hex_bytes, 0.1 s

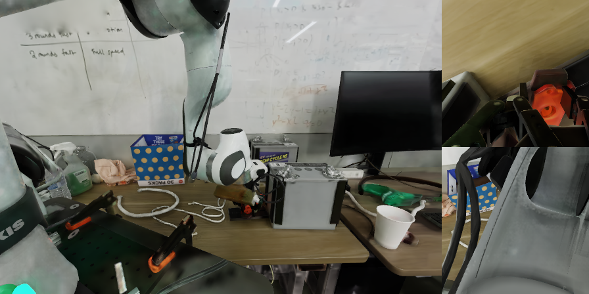R 102 456 583, 21 97 15, -85 11 51, 40. Camera 492, 0 31 95, 100 1 0

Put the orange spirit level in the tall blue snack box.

7E180C73E800800800FCB
